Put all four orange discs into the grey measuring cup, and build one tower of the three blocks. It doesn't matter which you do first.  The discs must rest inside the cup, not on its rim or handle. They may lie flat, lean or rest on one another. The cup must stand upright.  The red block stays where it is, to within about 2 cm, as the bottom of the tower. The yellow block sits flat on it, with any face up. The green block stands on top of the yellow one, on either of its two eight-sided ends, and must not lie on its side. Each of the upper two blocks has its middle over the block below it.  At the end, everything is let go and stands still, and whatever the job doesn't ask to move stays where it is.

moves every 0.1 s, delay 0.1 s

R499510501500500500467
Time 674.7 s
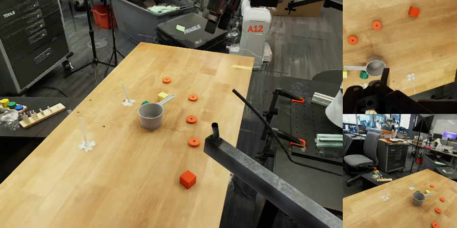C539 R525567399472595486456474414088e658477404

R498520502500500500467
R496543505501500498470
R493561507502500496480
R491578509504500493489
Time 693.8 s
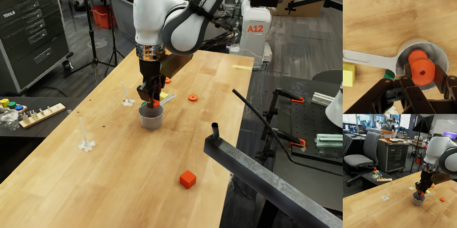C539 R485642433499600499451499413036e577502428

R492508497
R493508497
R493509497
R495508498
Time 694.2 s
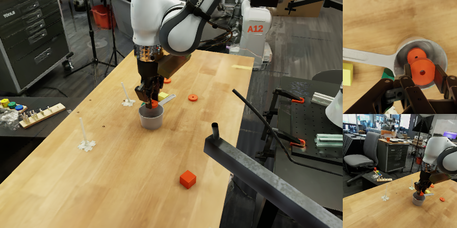C539 R484642433500600499451499413036e575503428

R497505500
R499502501
hold
R501498501
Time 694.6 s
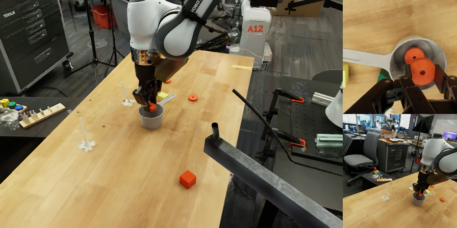C539 R482644433501600499450500413036e574505427

R501498500
R502498500
R502498500
R502498500
R502498500
R502498500
R502498500
R503506500
R504513500
R504522500
R504531500
R502531500
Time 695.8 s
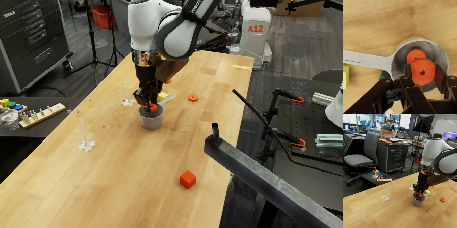C539 R484647433502600499450500413036e573506427

R498529500
R495521500501499503490
R493513500501499503490
R491508501501499504490
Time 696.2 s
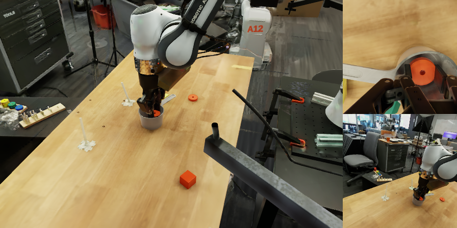C539 R486653432503600499450500413036e571509428

R491506501501499504490
R491506501501499503490
R492506501501500503490
R494506501
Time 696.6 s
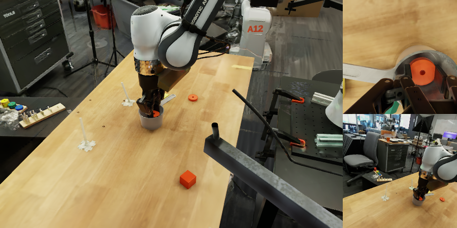C539 R485653432502600499451500413036e571509428

R495505501
R497504501
R498502501
hold
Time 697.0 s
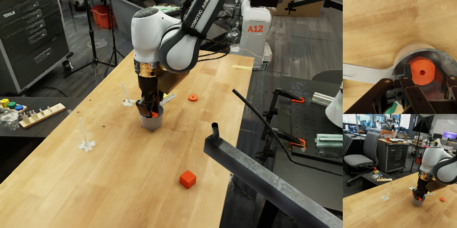C539 R484654432500600499451499413036e570510428

hold
hold
hold
hold
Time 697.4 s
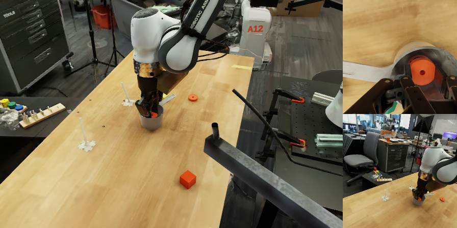C539 R483654433500600499451499413036e570510428

hold
hold
hold
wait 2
R501499499500500500514
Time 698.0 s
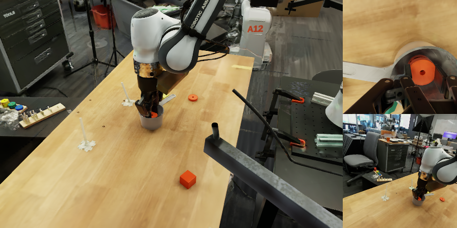C539 R483654433500600500450500413036e570510428

R501499499500500500506
R501490499500500500506
R501481499
R502467500
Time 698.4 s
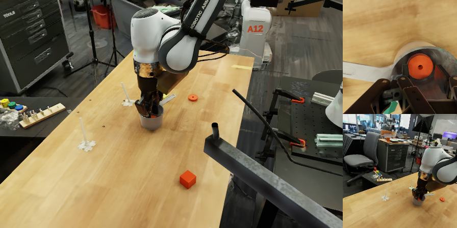C539 R483654433500600500450500413041e570509427

R503455500
R517455509
R530459517
R550472533499499497500
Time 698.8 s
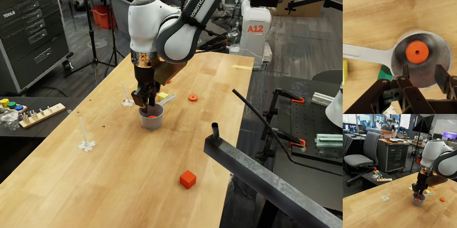C539 R481644435498600501450500414041e574505428

R565483546498499497500
R575493556498498498500
R577497559498498499500
R573501554498498500500
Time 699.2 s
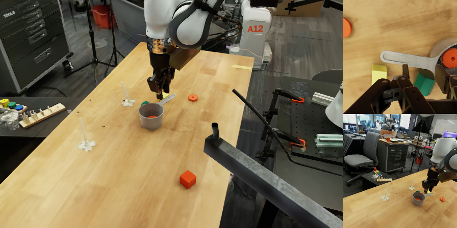C539 R498642452501600502449502414041e581498432

R568503548498498501500
R556505537497497502500
R547507529497497502500
R533508518498498502500
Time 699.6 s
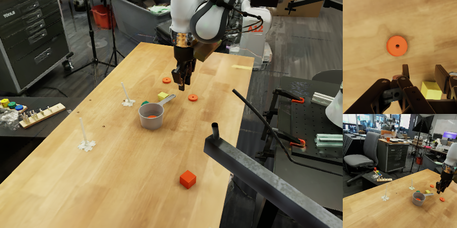C539 R515646467502600501449502414041e587495438

R522508510498498502500
R511504502499498502500
R505502498498498502500
R503500497498498502500
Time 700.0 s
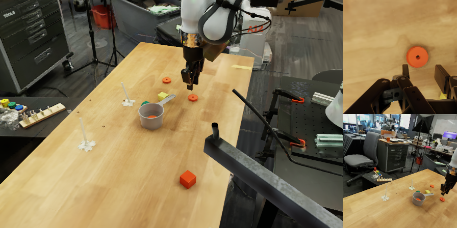C539 R520648470502600501449502414041e588495440

R502500498498498502500
R502500498498498502500
R502500498498498502500
R503499498
R502499498
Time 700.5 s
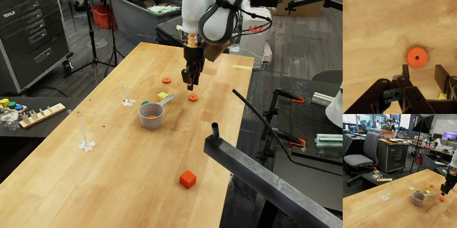C539 R520648470501600500450500413041e588495440

R501498498
R500498498
R500497499
R500497499
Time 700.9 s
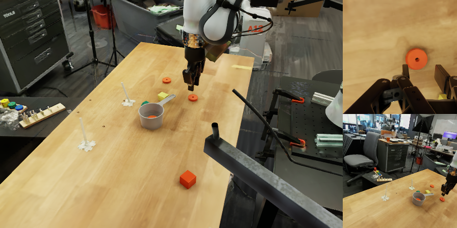C539 R521649470500600499451499413041e589495441

R500497500
R501498500
R501498500
hold
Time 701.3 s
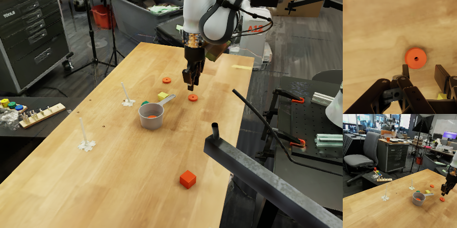C539 R521648470500600499451499413041e589495441

hold
R501509500501500500514
R501520500500500500514
R501531500501500500512
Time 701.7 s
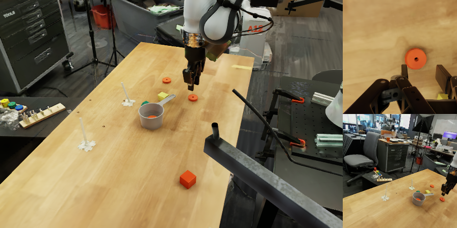C539 R521648469500600499451499413053e588496441

R500541501
R498541503
R497538504
R494528505
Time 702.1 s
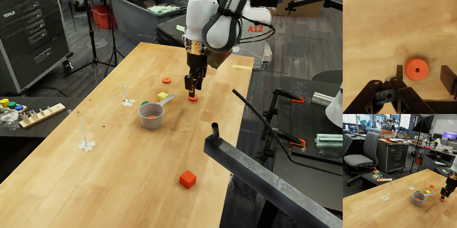C539 R523657468499600498450498413056e586499443

R491519507
R490513507
R491510507
R492510506
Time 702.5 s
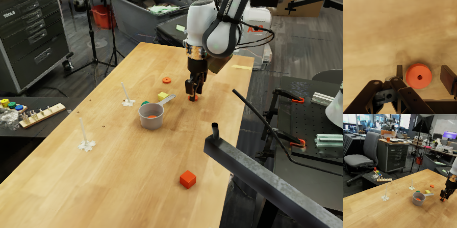C539 R523659468499600498450498413056e584501444

R492510506
R493510505
R495508503
R497505502
